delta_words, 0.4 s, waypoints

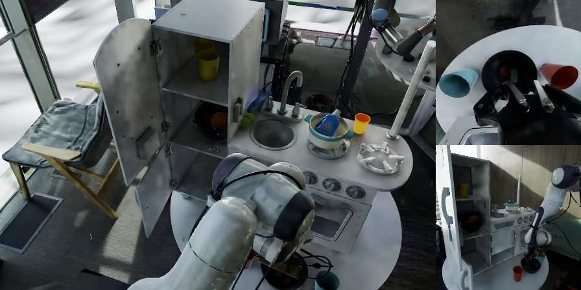R 220 1209 653, -1 100 2, -89 -2 45, 46. Camera 853, 0 69 73, 100 0 0

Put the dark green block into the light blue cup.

R right 2 down 49 near 4 ccw 3 tipright 1 close 1
